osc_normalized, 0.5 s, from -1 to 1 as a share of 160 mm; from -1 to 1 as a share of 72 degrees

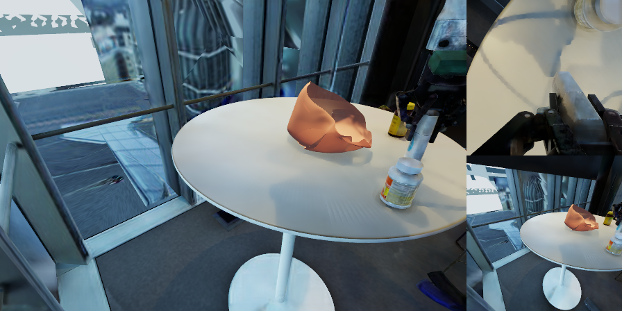R 439 -17 111, 1 -2 -100, 79 61 0, 36. Camera 275 557 328, 74 -45 -50, -53 -85 -3

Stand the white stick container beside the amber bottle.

[0.000, 0.002, 0.000, 0.000, 0.000, 0.000, 1.00]
